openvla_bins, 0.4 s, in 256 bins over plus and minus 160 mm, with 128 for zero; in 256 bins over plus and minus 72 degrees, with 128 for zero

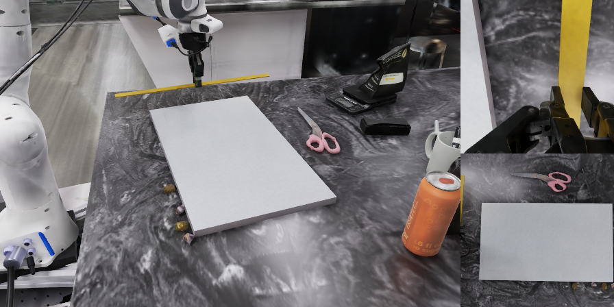R -108 -234 1264, 3 83 55, -28 -53 80, 24. Camera 553, 0 -83 -55

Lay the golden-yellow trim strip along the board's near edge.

124 169 66 128 161 150 0
